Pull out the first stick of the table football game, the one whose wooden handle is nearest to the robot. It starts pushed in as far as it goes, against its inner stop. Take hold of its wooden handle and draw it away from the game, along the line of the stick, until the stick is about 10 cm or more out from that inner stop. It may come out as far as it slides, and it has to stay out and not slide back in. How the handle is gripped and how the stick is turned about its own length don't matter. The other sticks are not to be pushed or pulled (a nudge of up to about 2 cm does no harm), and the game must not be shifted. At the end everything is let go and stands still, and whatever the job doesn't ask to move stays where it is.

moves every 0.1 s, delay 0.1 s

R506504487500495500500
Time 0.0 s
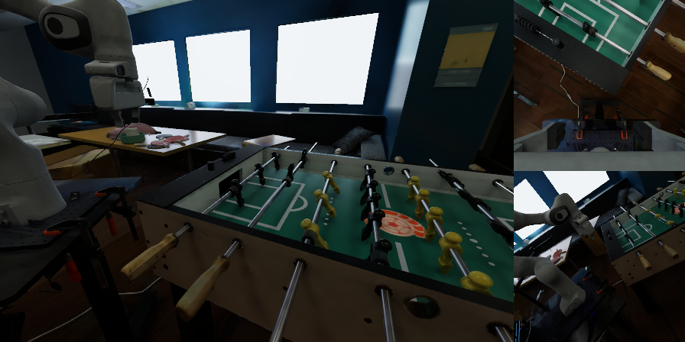C521 R407523399496600500511500401079e295436385

R512508474500491500500
R517512465500490500500
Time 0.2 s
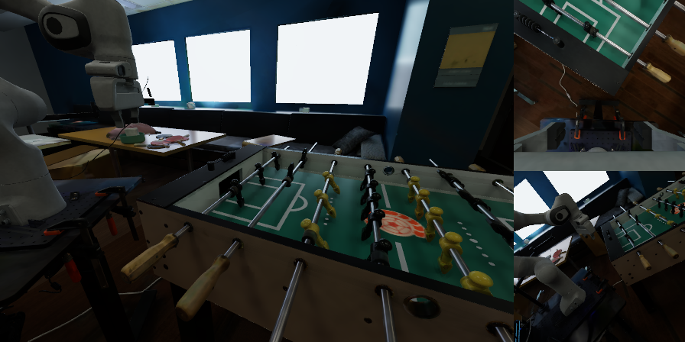C521 R408523398496600500514500401079e295436385

R518511468500489500500
R517510471500489500500
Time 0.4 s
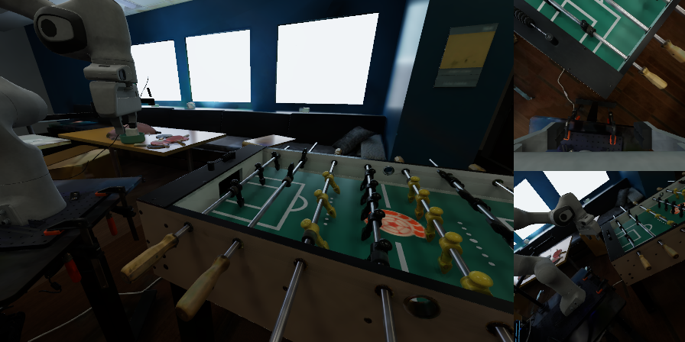C521 R412526389496600499524500403079e300434385

R516511470500490500500
R516513468500489499500
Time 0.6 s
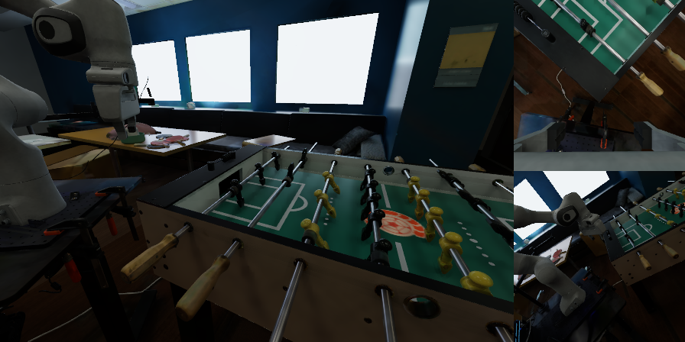C521 R415528383497600499531500405079e305432384

R516512470500489499500
R515513470501490500500
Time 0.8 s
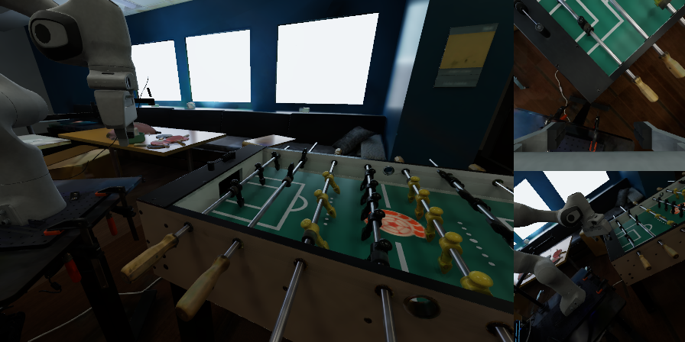C521 R418531376497600499539500408079e309431384

R515514470500489500500
R516515470500489500500
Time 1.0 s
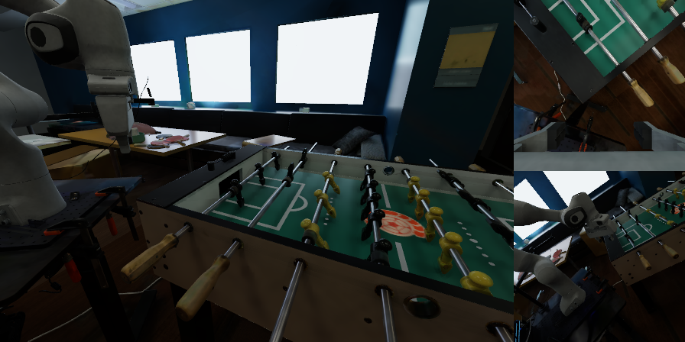C521 R421534370497600499546501411079e314430383

R515516471500490500500
R515516471500490500500
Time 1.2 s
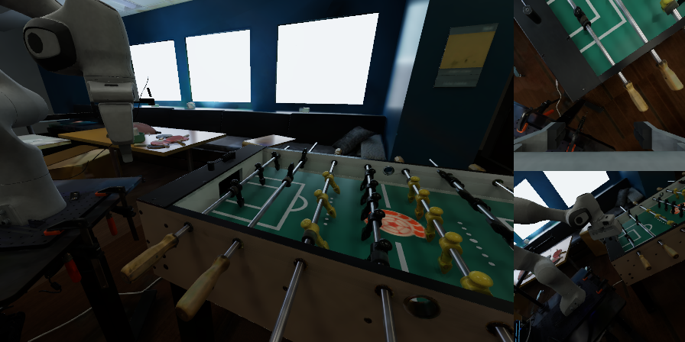C521 R424537364497600499553500415079e320430382

R515517473500489499500
R515519474501489499500
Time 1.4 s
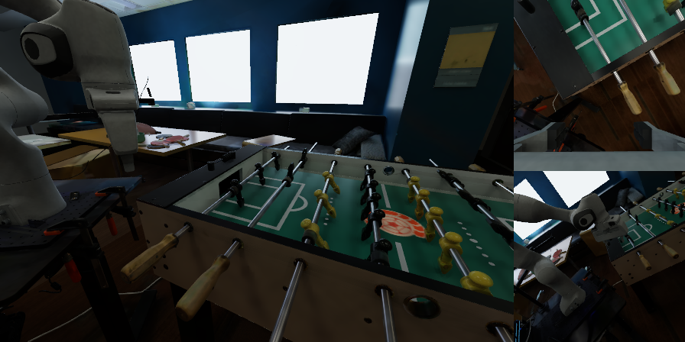C521 R427540358498600498559500420079e326430382

R515520474501490500500
R515520474501490500500
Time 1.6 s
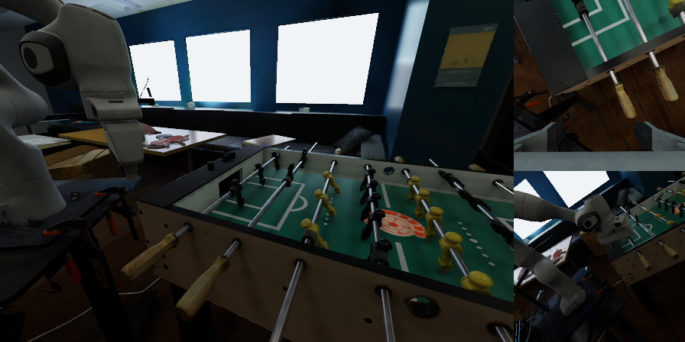C521 R429544353498600499566500425079e333430382

R514522476500489500500
R513524477501489499500
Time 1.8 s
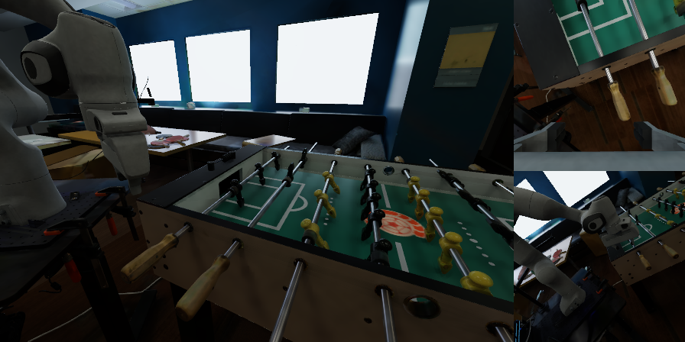C521 R432548347498600499571501430079e340431382

R512525477501490500500
R512527479500490500500
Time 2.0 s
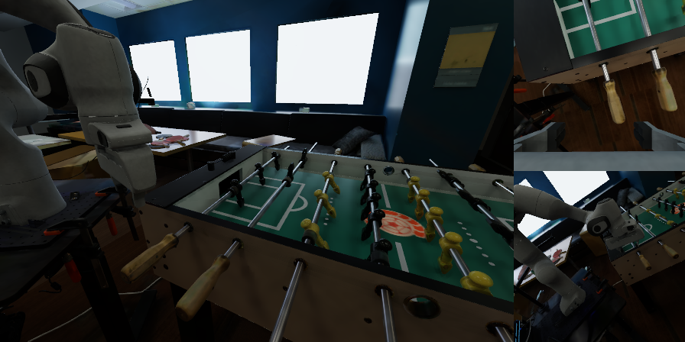C521 R434554343498600499577501436079e348432382

R511528481500489500500
R510528484501490499500
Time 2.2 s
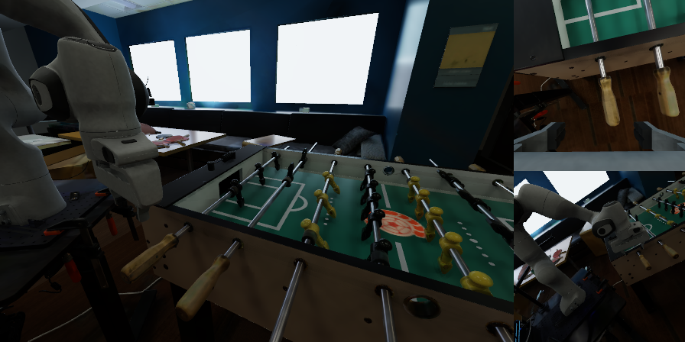C521 R436559339498600499582501442079e355435382

R507518489501494499500
R505513494500495499500
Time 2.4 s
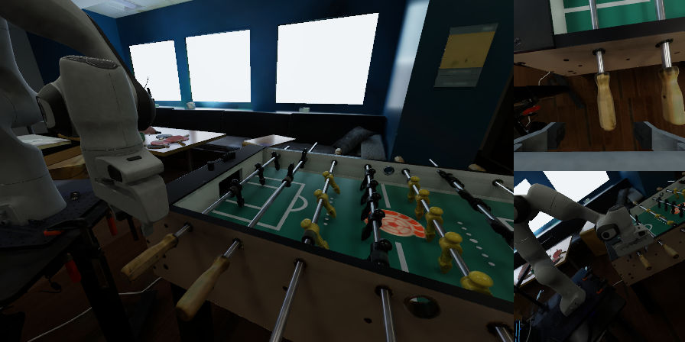C521 R438565335498600499585501448079e361437382

R503513498500495499500
R502517497500496500500
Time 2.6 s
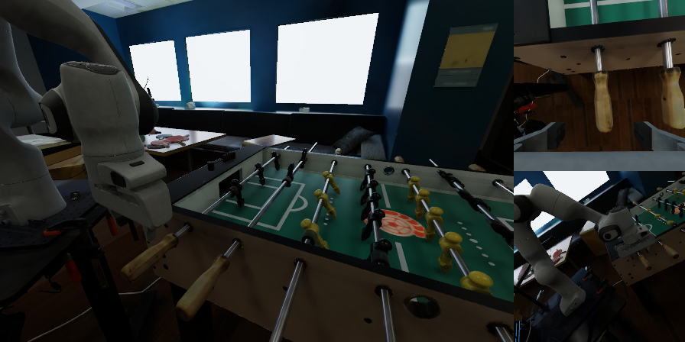C521 R439566335499600499587500451079e364439381

R502516496500496500500
R503510497501497500500
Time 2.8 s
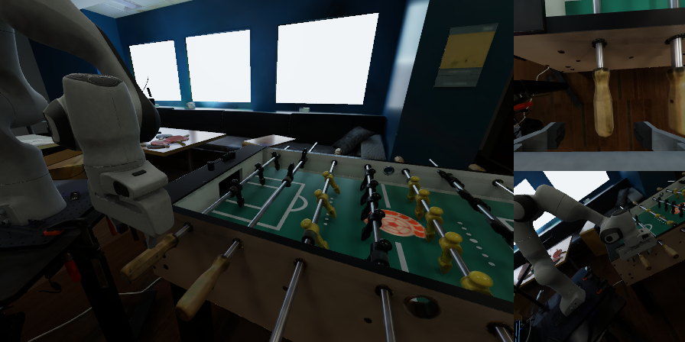C521 R439570334499600499589501454079e366440381

R502507498501498499500
R502508497500498500500
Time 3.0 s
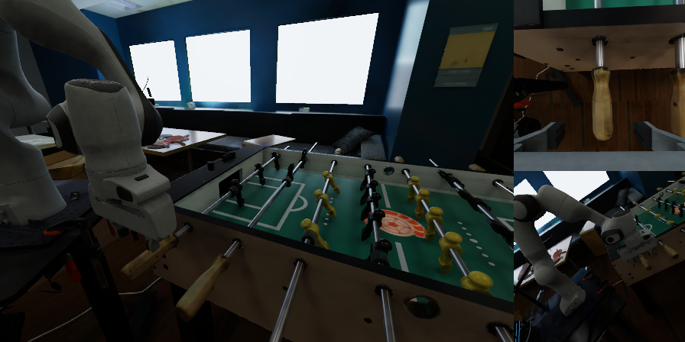C521 R439572334499600499589501455079e368441380

R502508498500497500500
R502508498
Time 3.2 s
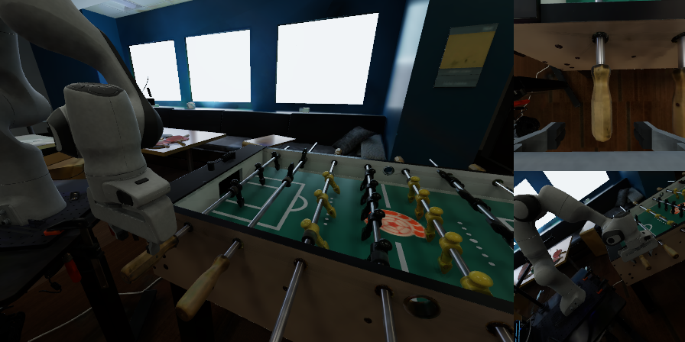C521 R439573333499600499590501457079e369442380

R502507497500498499500
R502504499
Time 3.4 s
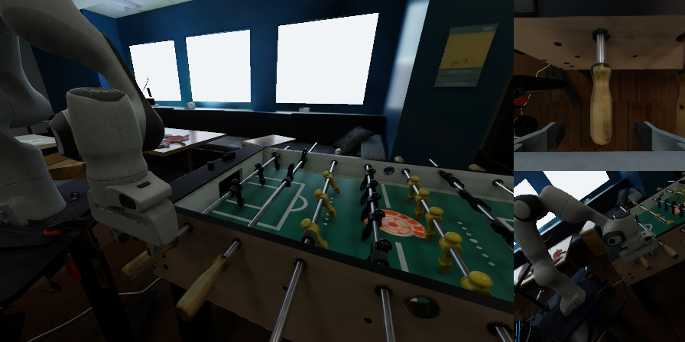C521 R439575333499600499591501458079e370443380

R501502500
hold
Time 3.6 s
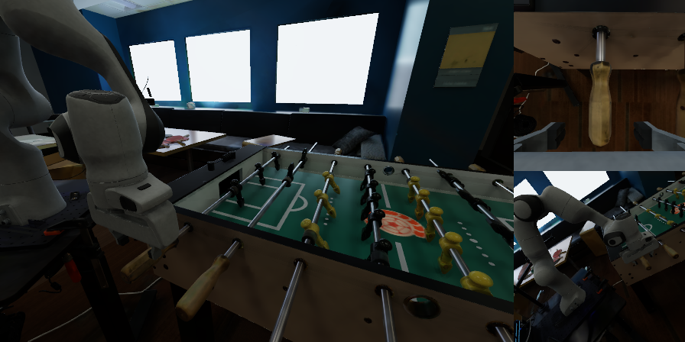C521 R440575333499600499591500459079e371443380

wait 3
R501510499500501500485
R501518499500501500485
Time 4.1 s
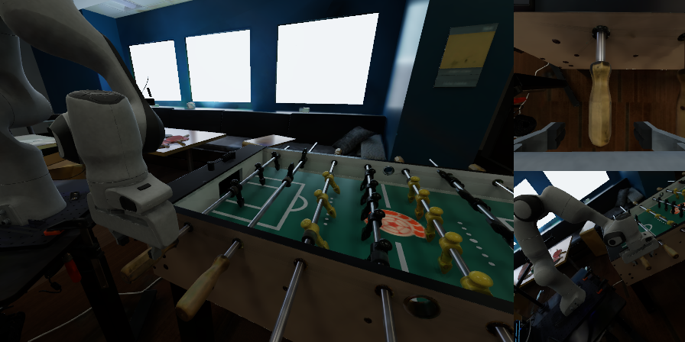C521 R440576333499600499591500459072e371443379

R501522498
R501517498500500500508
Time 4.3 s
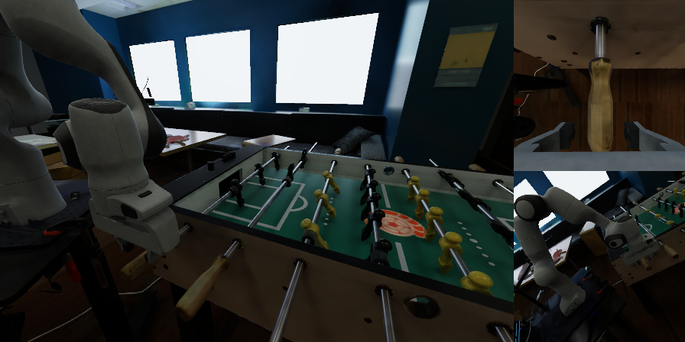C521 R439580332499600499591500458059e374445379

R501506499
R500505499501500500480
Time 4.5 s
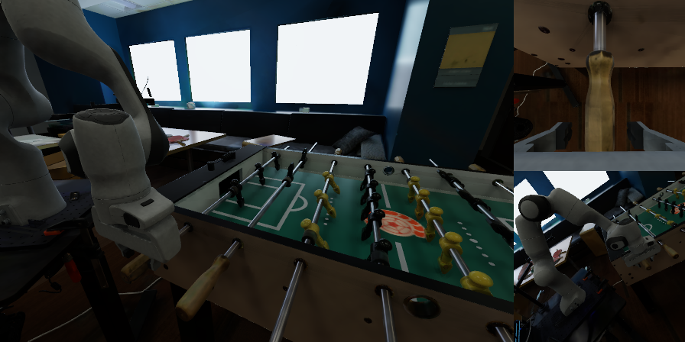C521 R439583332499600499591500458063e376447378

R500507500500500500480
R500510500500500500492
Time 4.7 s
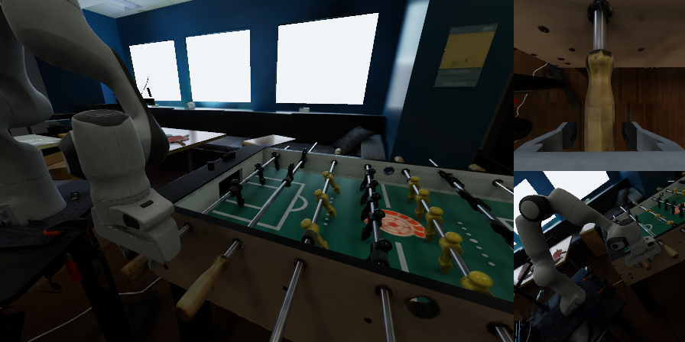C521 R440583332499600499591500458043e376447378

R500500500500500500509
R500500500
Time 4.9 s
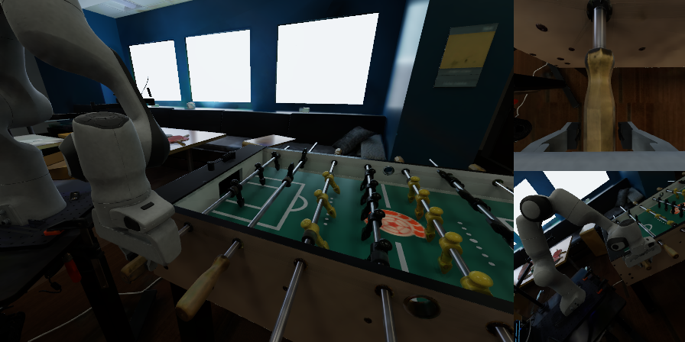C521 R440584332499600500591501458043e377448378

R500497500
hold
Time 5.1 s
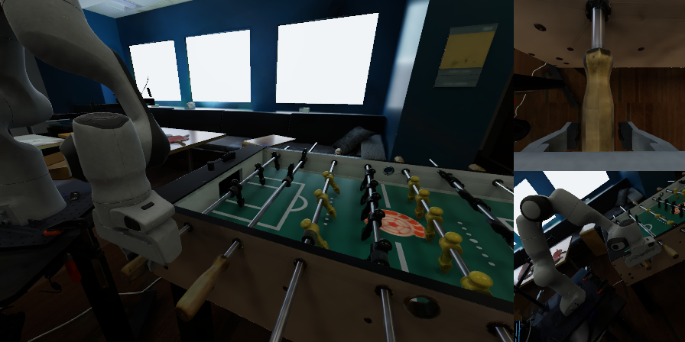C521 R440584332500600500591500458043e377448378

hold
hold
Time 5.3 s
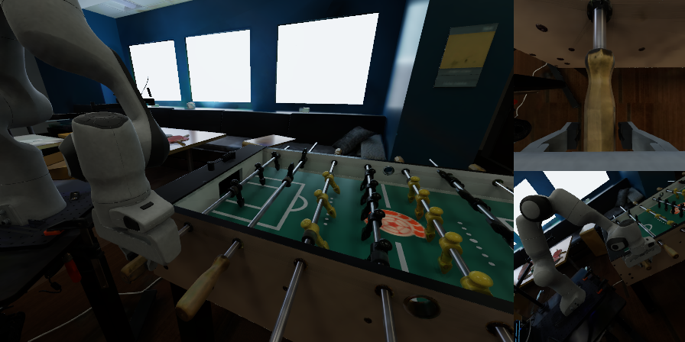C521 R440584332500600500591500458043e377448378

hold
R500504500500500501505
R500506500500500501505
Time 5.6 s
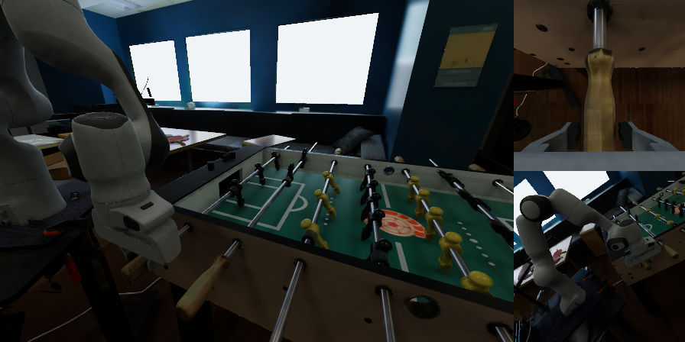C521 R439584332499600500591500458043e377448377

R501508500500500500505
R501506500
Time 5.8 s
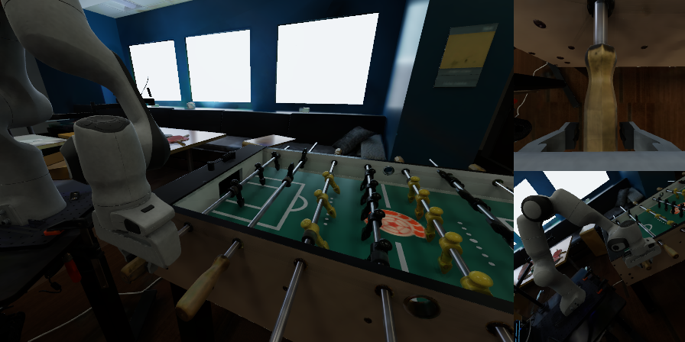C521 R439586332499600500591501458046e378448377

R500506500
R500507500
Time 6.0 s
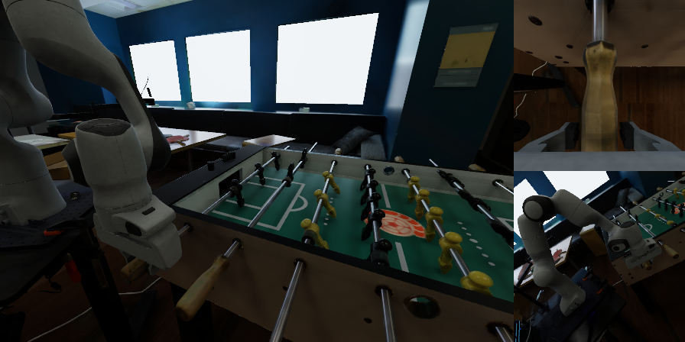C521 R439587332499600499591501458046e379449377

R501505501
R501502501500500500486
